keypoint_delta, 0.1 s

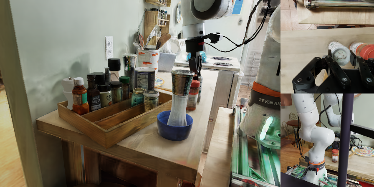R 249 192 750, 17 98 -10, -47 0 -88, 46. Camera 301, 1 34 94, 100 -3 0

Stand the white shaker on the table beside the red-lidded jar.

R500504502476502469514502540
